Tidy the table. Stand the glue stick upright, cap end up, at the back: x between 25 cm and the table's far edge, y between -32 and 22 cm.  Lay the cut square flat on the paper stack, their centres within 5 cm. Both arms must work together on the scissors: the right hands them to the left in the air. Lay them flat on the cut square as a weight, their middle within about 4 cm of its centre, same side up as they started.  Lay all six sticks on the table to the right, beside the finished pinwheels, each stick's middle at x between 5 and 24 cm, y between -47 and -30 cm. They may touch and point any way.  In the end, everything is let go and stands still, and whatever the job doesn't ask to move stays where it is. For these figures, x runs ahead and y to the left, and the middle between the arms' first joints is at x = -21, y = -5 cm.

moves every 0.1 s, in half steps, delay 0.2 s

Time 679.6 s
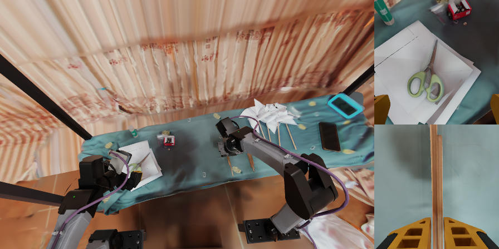C560 R547696330503598519599495510007 L440673307526579555593496462092

R562518517507490510493 L557514598472456514500
R528528506504488511493 L556530579466460515500
R506536499503488510493 L555542564461464516500
R491536498503490510493 L554548555458468516500
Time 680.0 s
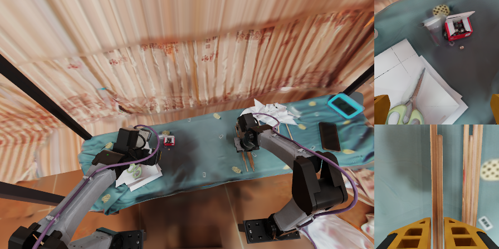C560 R564699335503598520600495508007 L456674327515589543597494477092

R489540494500492510493 L554552548457472518500
R490534490498494509493 L548552539458474519496
R491524488498494509493 L546554529457478520500
R491516488498494509519 L530550510462480521500
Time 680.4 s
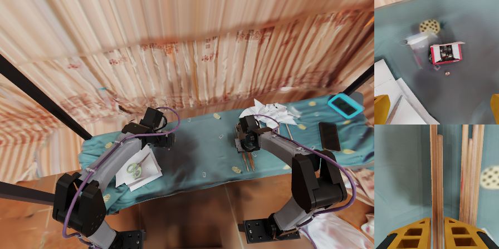C560 R564703336502597522599495511007 L470679342510595530599493489091

R491514488497494510519 L515544496466484519500
R492488487496496509515 L494536475471488518500
R492464484496496509500 L483528470478492519500
R500430477497496508511 L482526467482494517500
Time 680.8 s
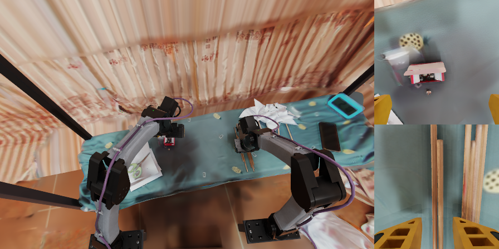C560 R564703337501597523599496511025 L477683349507598521600493496089

R504396475501498506511 L485524474485496516500
R507364470505498506528 L487524478488498516500
R511356458507498508523 L487524480489498514500
R515376446502498507526 L489524482490498513500
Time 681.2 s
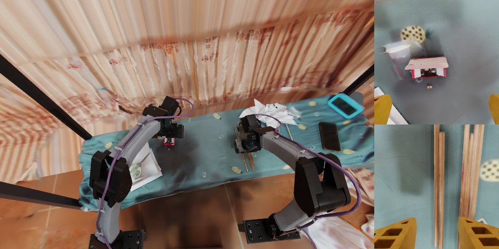C560 R564696335500598522599497512041 L476683347506598517600495497089

R516398442499498504515 L491518488493498510500
R513424450495498504514 L492508494495498506500
R508440459495498504507 L496500499
R504458471 L499496502
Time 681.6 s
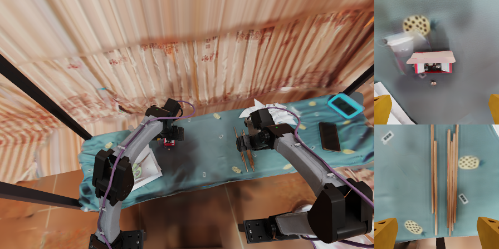C560 R566678330499596527599497512074 L475686345500599513600500498089

R503468480
R501474486
R500474490504498505500
R499474494505498506500
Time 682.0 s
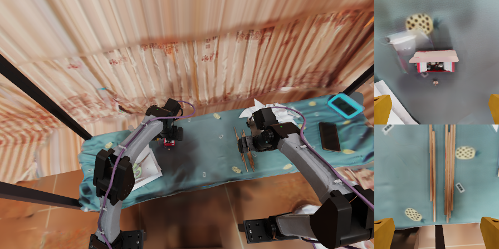C560 R567675327500597523599497512079 L474686345499599512600501499089

R499474494505498506500
R498476496505498506500
R497484498
R497494498
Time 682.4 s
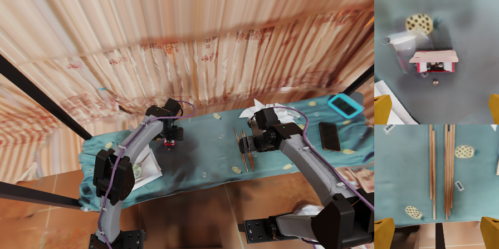C560 R567673326498597525599498512079 L474686345499599513600501499089

hold
hold
hold
hold
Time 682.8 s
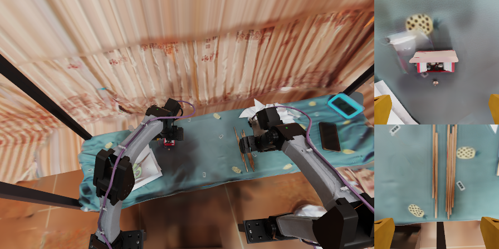C560 R567672326497597525599500513079 L474686345499599513600501499089

L497520510488500499495
L492538521478498499495
L489558522474496498495
L482572504471496498500
L482568487476498499495
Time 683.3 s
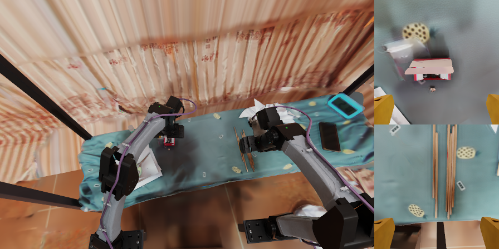C560 R567672326497597525599500513079 L476690350499600510600501500083

L491560486485502496500
L498544489491502496500
L499542492494502495500
L501538498498502493495
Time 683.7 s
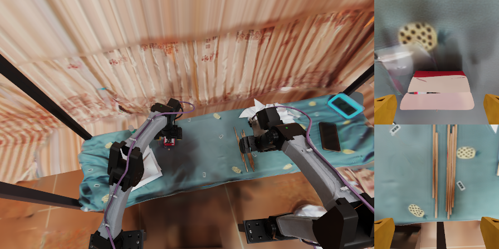C560 R567672326497597525599500513079 L473698349497600501600503501079

L501544498498502493495
L501536498498502493500
L503526502499502494500
L503522502499502494495
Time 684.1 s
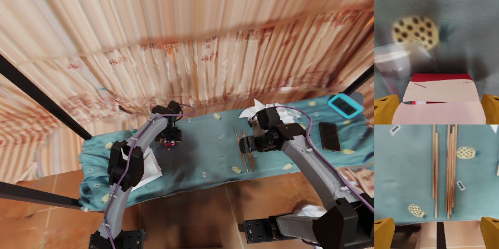C560 R567672326497597525599500513079 L473702348497600500600503501074

L501522498496502495495
L501522498496502495495
L501520498496502495495
L500518497498502496495
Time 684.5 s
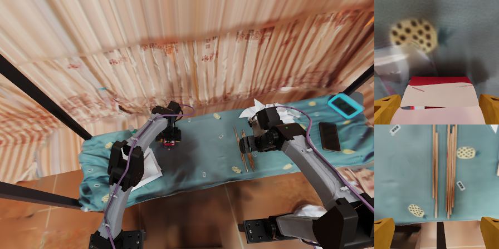C560 R567672326497597525599500513079 L473702348497600500600503501069

L498512499498502496495
L497506500
L499498504
hold
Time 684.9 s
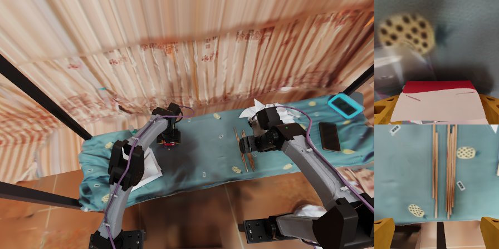C560 R567672326497597525599500513079 L473705348499600499600501500062

hold
hold
L500498500502500501495
L500498500502500501495
L500498500500500500495
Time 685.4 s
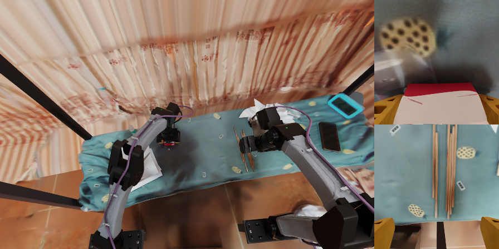C560 R567672326497597525599500513079 L473705348500600499600500500060

L501498498500500500495
L501498498499500502495
hold
hold
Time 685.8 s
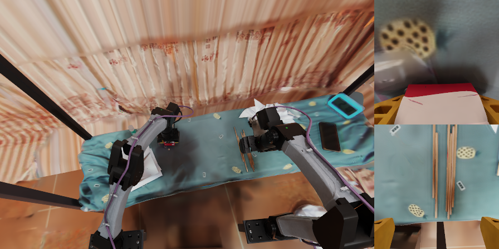C560 R567672326497597525599500513079 L473705348500600499600500500054

hold
hold
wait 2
L497498498
L497498498
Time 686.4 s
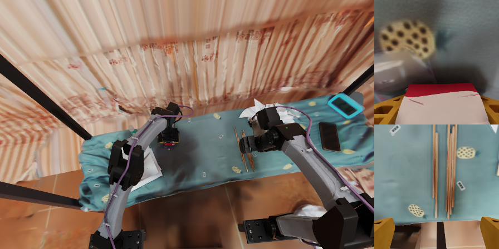C560 R567672326497597525599500513079 L473705349500600499600500500053

L497498498
hold
hold
hold
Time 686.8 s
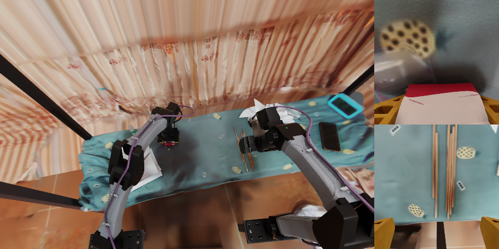C560 R567672326497597525599500513079 L473704348499600499600501500053

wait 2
L493500500502492501500
L487500498501482498500
L482500497501474498500
L478500496501468498500
L471498496503464500500
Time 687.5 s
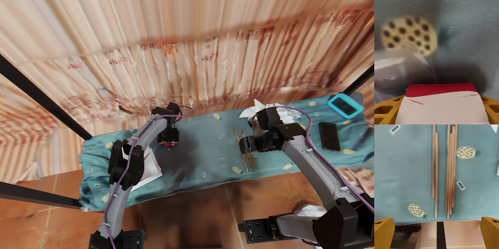C560 R567672326497597525599500513079 L473705348499600498600501504053

L466498495500460500500
L465496494500464500500
L468496493500468500500
L470496493500476500500
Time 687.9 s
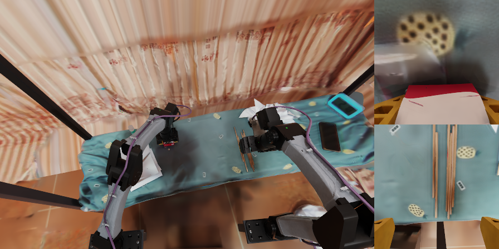C560 R567672326497597525599500513079 L472705348500600498599500516053

L476496495502482501500
L479496494502488501500
L481496496500490503500
L481496496500492503527
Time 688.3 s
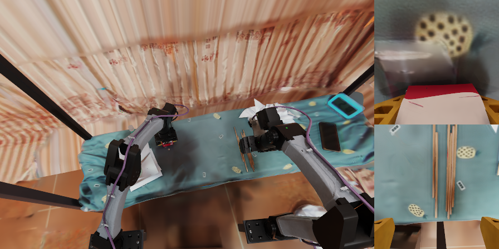C560 R567672326497597525599500513079 L470705348501600498597499525053

L481496496500492503527
L482496497500494503515
L487496500
L495494504
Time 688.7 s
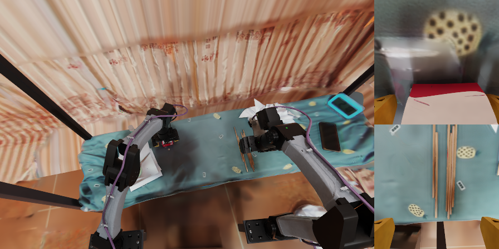C560 R567672326497597525599500513079 L468705347501600497596500528079

L499496502
L500470503506500499500
L502442504510500497500
L502414507512500497500
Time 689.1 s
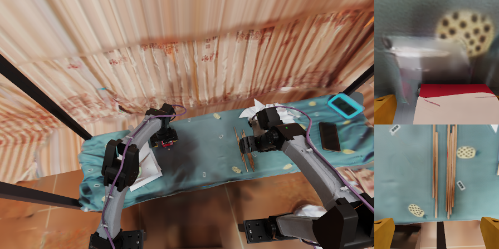C560 R567672326497597525599500513079 L467705347500600497596501529079

L505388506516502495500
L493380490521508496505
L480382473526514495505
L453394442534524498505
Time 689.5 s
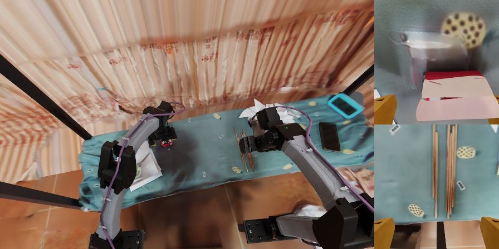C560 R567672326497597525599500513079 L466696346501600502596499529081

L438406436546534499500
L431412438557540500500
L434412451566546499500
L439418464568548499500
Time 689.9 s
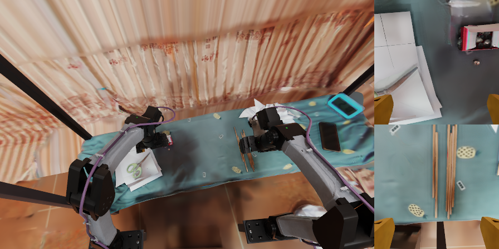C560 R567672326497597525599500513079 L453684327500599511598498521086

L441426468570548500500
L442440467570550500505
L446448462567552500505
L452452464567554500500
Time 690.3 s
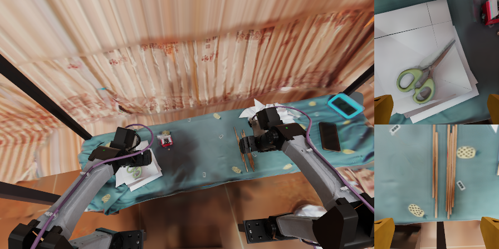C560 R567672326497597525599500513079 L438677312502593536600496504088

L461450466568556499500
L472452471563556500500
L482452477557556500500
L500454493549554502500
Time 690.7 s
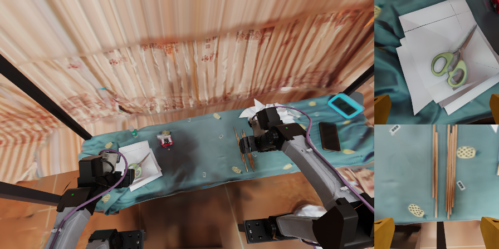C560 R567672326497597525599500513079 L424676299506582557600497493090

L513458500542552501500
L528462509532544501500
L533466512524538501500
L532468514518530499500
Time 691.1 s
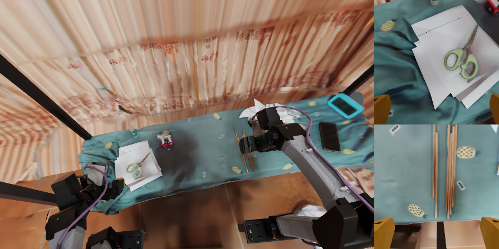C560 R567672326497597525599500513079 L419674296513573567598501481090

L529470514517524498500
L525472514515520496500
L522472514514518498500
L519474514512514497500
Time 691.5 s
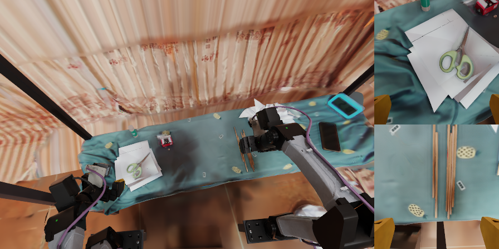C560 R567672326497597525599500513079 L421673296517572568597502474090

L513476512511510498500
L506478512510506500500
L502482511509504502500
L497482510506500502500
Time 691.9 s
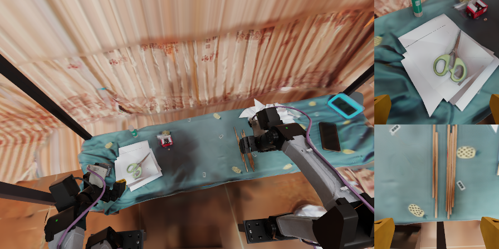C560 R567672326497597525599500513079 L423672296522569569595500469090

L496484509506500502500
L497488508
L496496505
hold
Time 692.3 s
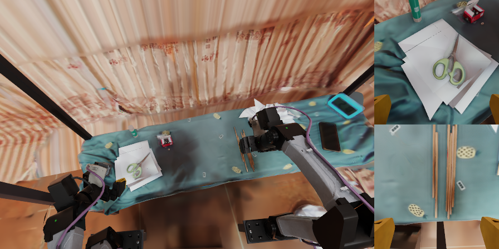C560 R567672326497597525599500513079 L423670297523568570595501468090

hold
hold
hold
hold
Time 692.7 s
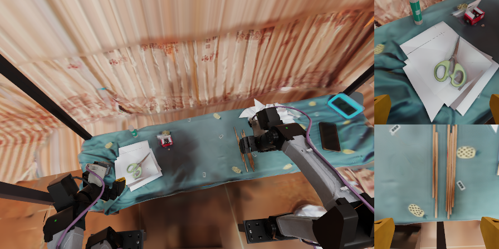C560 R567672326497597525599500513079 L423670297522567571595502468090

hold
hold
hold
hold
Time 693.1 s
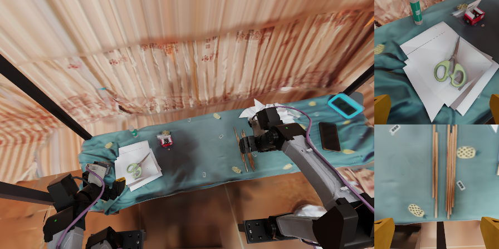C560 R567672326497597525599500513079 L423670297522567571595502468090

hold
hold
hold
hold
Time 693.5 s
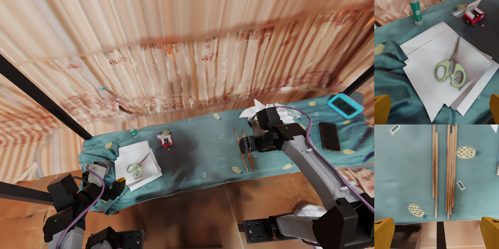C560 R567672326497597525599500513079 L423670297522567571595502468090

hold
hold
hold
hold
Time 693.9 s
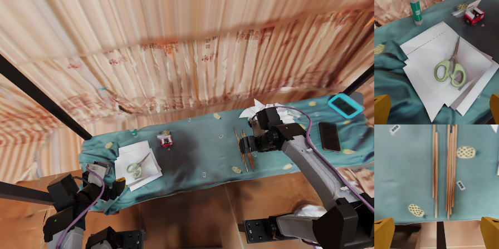C560 R567672326497597525599500513079 L423670297522567571595502468090

done
